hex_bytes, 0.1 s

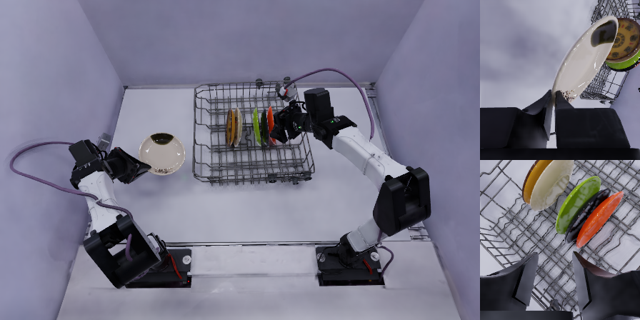R 128 756 556, -64 57 51, 69 13 72, 50. L -304 798 435, 30 67 68, 61 -68 41, 6. Camera 953, 0 87 50, 100 0 0

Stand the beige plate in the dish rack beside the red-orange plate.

8687547FA7F68066CA65A7D08DA82C7C073A838FFF
